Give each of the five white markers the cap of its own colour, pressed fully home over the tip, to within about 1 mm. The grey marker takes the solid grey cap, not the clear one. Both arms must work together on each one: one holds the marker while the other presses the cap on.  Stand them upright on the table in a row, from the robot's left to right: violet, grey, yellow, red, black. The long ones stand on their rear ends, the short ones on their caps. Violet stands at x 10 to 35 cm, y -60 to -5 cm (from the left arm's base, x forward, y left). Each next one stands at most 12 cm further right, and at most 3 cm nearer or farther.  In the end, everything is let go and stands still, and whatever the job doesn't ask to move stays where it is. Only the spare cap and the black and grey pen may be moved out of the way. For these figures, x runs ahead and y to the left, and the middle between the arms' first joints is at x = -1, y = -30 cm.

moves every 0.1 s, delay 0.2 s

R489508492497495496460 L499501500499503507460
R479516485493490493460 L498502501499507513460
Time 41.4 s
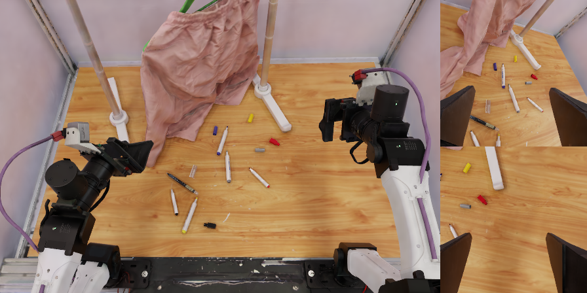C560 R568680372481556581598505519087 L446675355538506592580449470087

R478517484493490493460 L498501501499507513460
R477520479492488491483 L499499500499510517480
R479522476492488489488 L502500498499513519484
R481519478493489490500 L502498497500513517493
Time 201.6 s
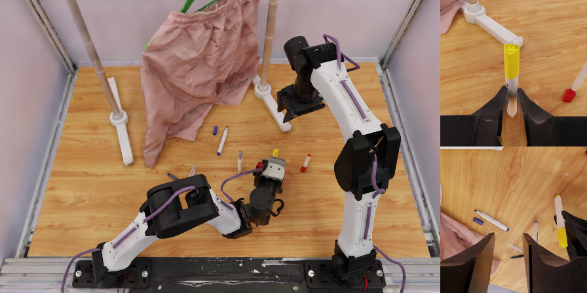C560 R539701392500599517536516408034 L532726370531499595595501469012

L500502500500503501490
L501505501500505501490
L500507500500504501490
L501508499499504501490
L500508499499503501490
L499508499499503501490
L499508499499503501490
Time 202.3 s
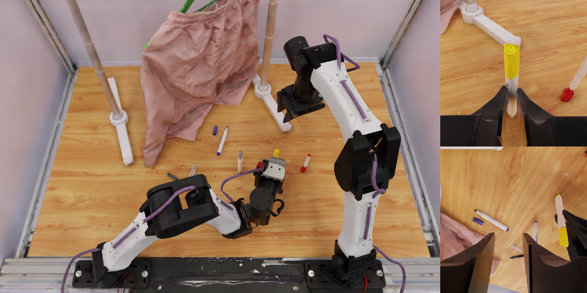C560 R539701392500599517536516408034 L532726370532499595595501468012

L499508499499503501490
L499508499
L498508499
L498506500
L499503501
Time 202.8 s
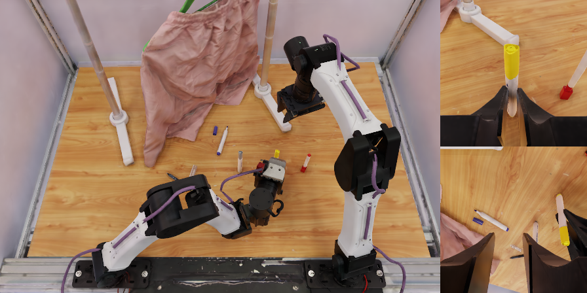C560 R539701392500599517536516408034 L532727369534500594594502466012

hold
hold
hold
hold
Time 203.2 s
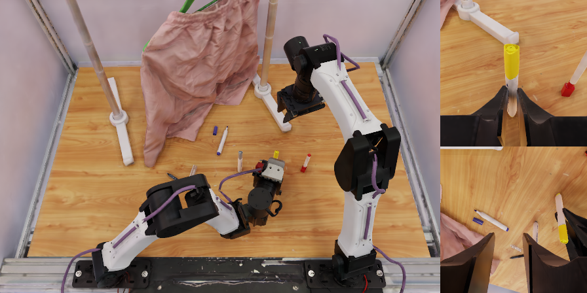C560 R539701392500599517536516408034 L532728369535500594594502465012

L500500500500502499490
L500499500500505499490
L500501500500504499490
L500501501500503499490
L501500500
hold
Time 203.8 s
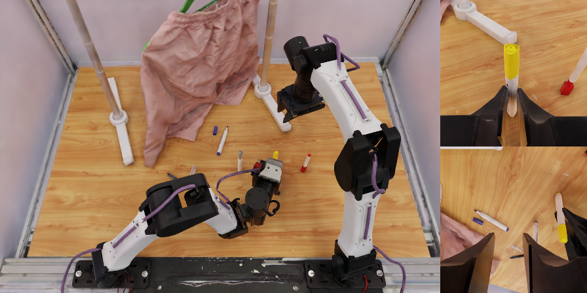C560 R539701392500599517536516408034 L532728370538500593593501462012

hold
hold
hold
L500500500500500501529
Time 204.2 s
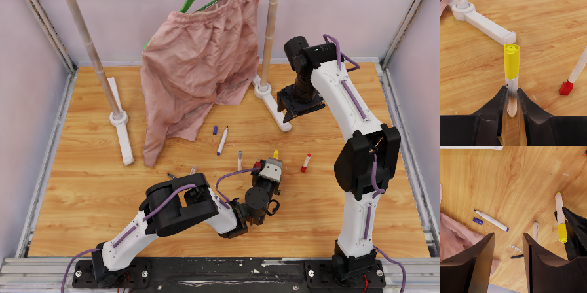C560 R539701392500599517536516408034 L532728370538500592592500462012

L500500500500500501529
L500500500500500501527
hold
hold
hold
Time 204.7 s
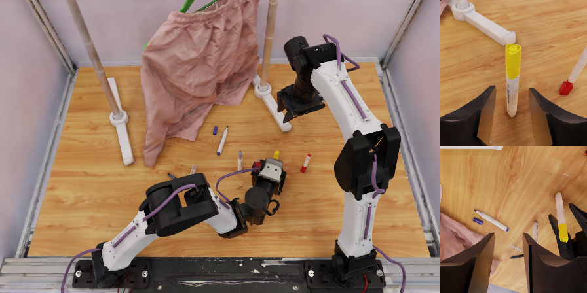C560 R539701392500599517536516408034 L532728370538500592592500462040

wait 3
L494497486
L488494473
L486491467
L481480466500499498500
L476472469499497497500
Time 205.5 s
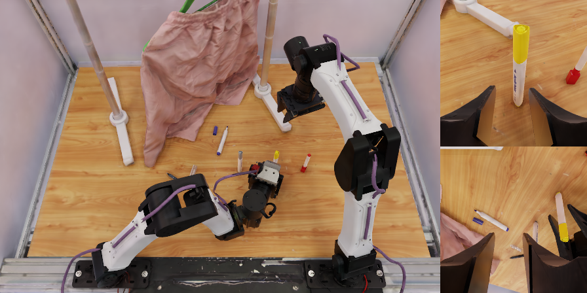C560 R539701392500599517536516408034 L528732365539505592592505460040

L468474474497495498500
L461478484496494499486
L457487490494494500486
L452495495494494502489
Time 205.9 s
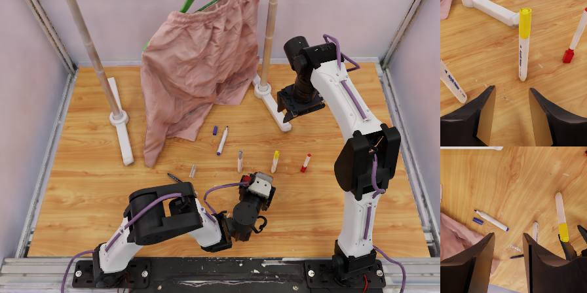C560 R539701392500599517536516408034 L521726356540506592592505460037

L464498498495495502500
L466498504495495501500
L463498512494494501500
L455499517493494502500
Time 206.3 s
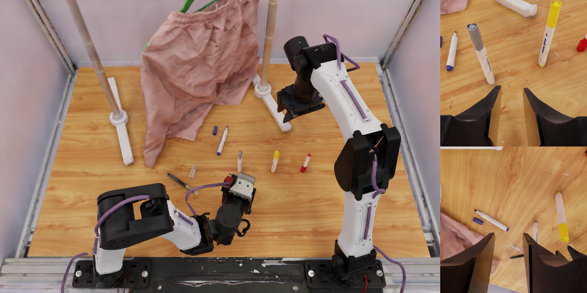C560 R539701392500599517536516408034 L510724353538512592592505461027

L466498513494496501500
L473499517494498500500
L477504522493499502500
L472506530492498503500
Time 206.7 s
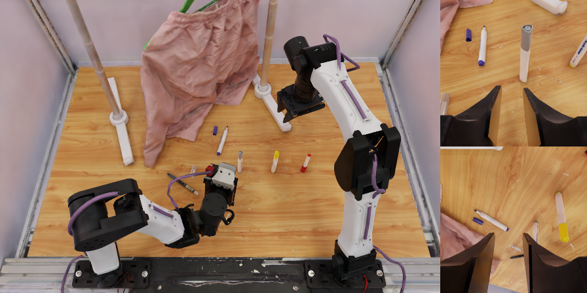C560 R539701392500599517536516408034 L497722358532517593594505467027

L479503523493499502500
L486503524493500501500
L492504528492501500500
L491503538492500500500
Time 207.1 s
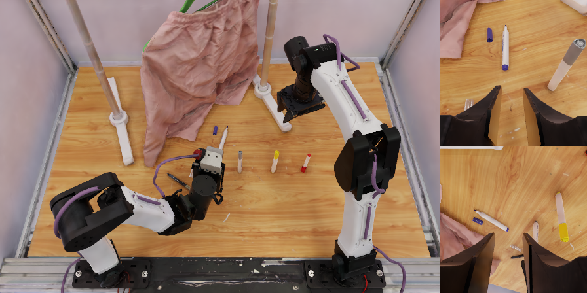C560 R539701392500599517536516408034 L488724367527524593595506471027

L496498533494499499500
L502499533494500499500
L507505533493501500500
L507507542491500500500
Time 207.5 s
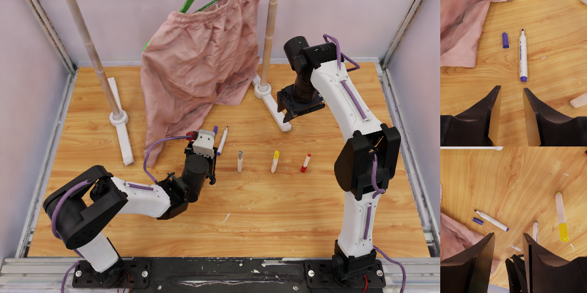C560 R539701392500599517536516408034 L483724377525530592596504473027

L503506535493498500500
L505507534492498499500
L508508530492499499500
L510509533492498499500
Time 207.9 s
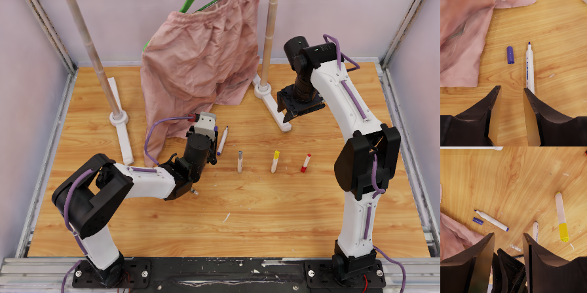C560 R539701392500599517536516408034 L483725388523537590597503474027

L506508532493497499500
L505507522494498499500
L505509516494498499500
L505509513495498499500
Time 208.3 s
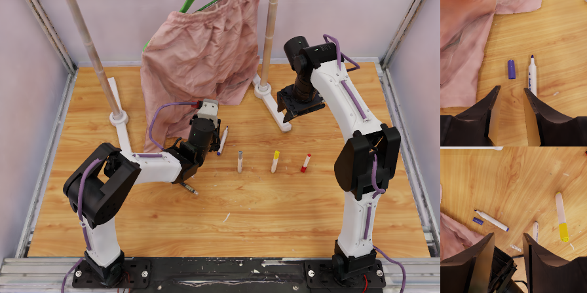C560 R539701392500599517536516408034 L485728397522543588597500475027

L505509513496497499500
L504508512497497499500
L503507512497497499500
L503506513498497498500
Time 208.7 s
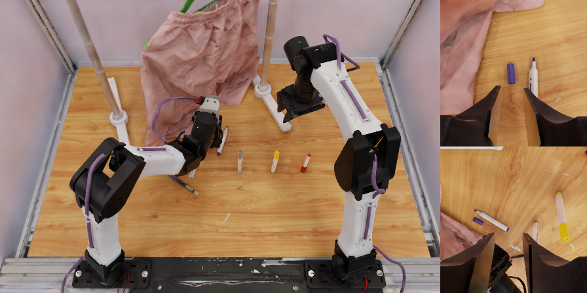C560 R539701392500599517536516408034 L486731399521548585597500476027

L503505514498497498500
L503504512498497498500
L503502510499498498500
L503499508
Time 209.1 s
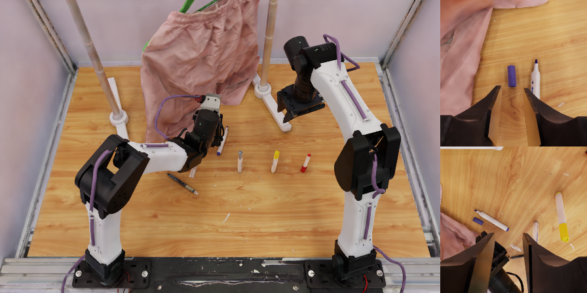C560 R539701392500599517536516408034 L486733401520550584597499477027

L503498507
L503498507
L503498507
L502498506
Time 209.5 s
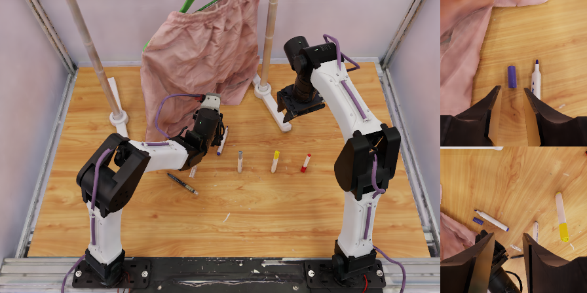C560 R539701392500599517536516408034 L486733401520551584597498477027

L501498504
L500498503
L500498502
hold
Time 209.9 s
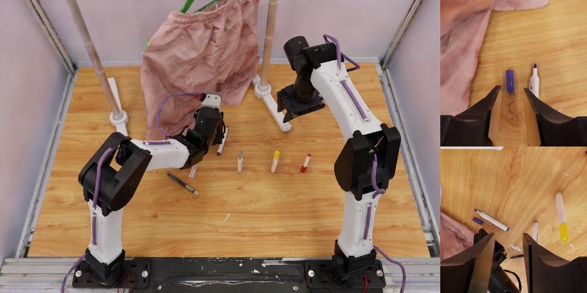C560 R539701392500599517536516408034 L487733403520550584598497478027

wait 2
L500507504
L501512508
L501515510
L502511509
L503505508503501499500
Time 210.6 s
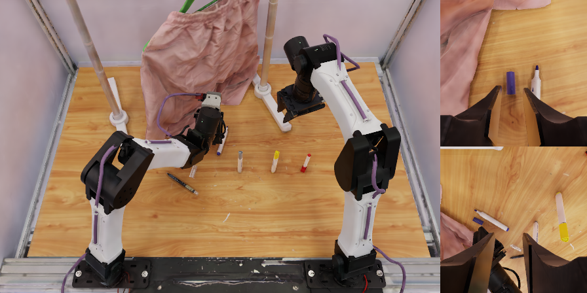C560 R539701392500599517536516408034 L486737404519552583598498479027

L505500508503501498500
L506500509503502498500
L505501509503502499500
L504501507503502499500
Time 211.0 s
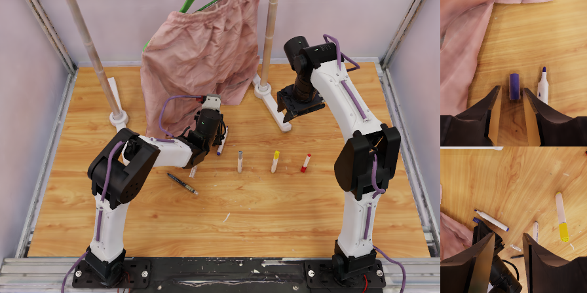C560 R539701392500599517536516408034 L486740406519552584598497480027

L504501506
L504501505
L504499504
L503498503
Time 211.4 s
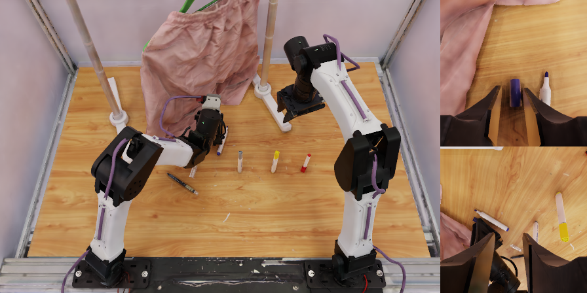C560 R539701392500599517536516408034 L487742407519551584598497480027

L503498501
L503498501
L503498501
L503498501
L502498501
L502498501
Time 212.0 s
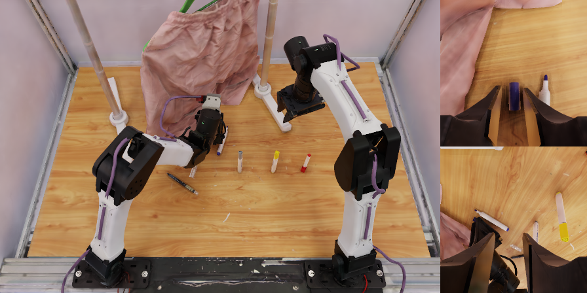C560 R539701392500599517536516408034 L487742408519550584598496480027

L501499501
hold
hold
hold
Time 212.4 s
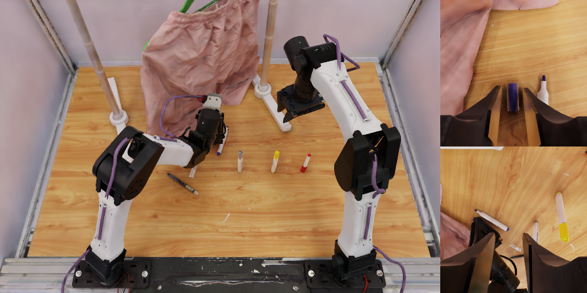C560 R539701392500599517536516408034 L487742408521549585598497478027

L500500500499499500474
L500500500499499500474
L500500500499499500483
L499502498499499500490
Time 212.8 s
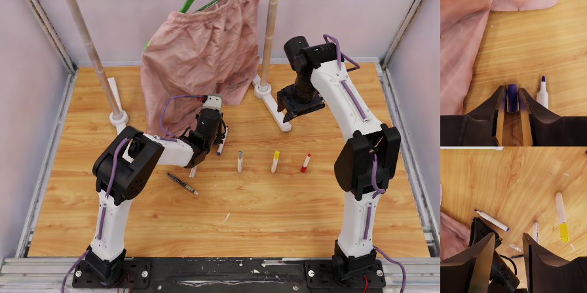C560 R539701392500599517536516408034 L488741408521549585597497478011

L498504497499499501490
L498504497499499501490
L498504497
L499504497
L499504497
L499503497
L499503498
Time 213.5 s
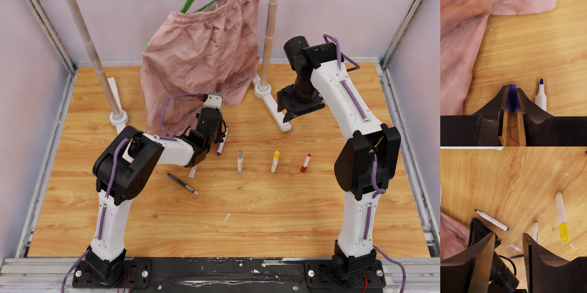C560 R539701392500599517536516408034 L488741409521549585597497478011

L499502498
L498501499
L498501499
L498501499
L499501499
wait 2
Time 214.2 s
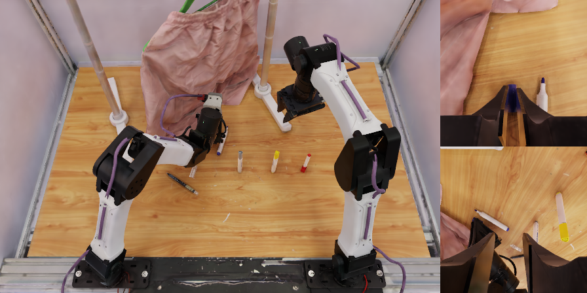C560 R539701392500599517536516408034 L487741408520549585598497478011

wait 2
L500487498500504499490
L501475496500507499490
L502470482499513499490
L502465469500519499490
L503465469502520499490
L506468466503520498490
